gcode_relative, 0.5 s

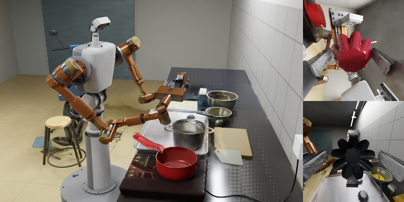R 480 31 303, 1 98 18, 100 -1 1, 83. L 480 42 301, 0 -96 28, 2 28 96, 63. Camera 940 -1679 848, -32 88 -34, 94 34 0

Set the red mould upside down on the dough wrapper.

T1 G91 G1 X-1.5 Y-94.9 Z32.3 A0.0 B-0.1 C0.0 S83.7
T2 G91 G1 X0.0 Y0.0 Z0.0 A0.0 B0.0 C0.0 S59.9
